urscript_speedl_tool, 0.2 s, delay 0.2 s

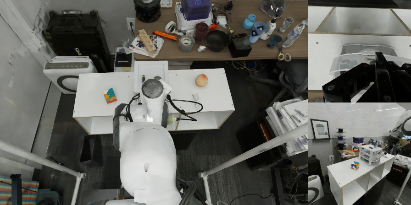R -8 855 408, -1 97 26, -100 1 -6, 0. Camera 1315, 0 89 46, 100 0 0

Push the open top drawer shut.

speedl(in_tool([-0.041, 0.003, 0.007, 0.00, 0.00, 0.00]), a=5)
rq_move(254)
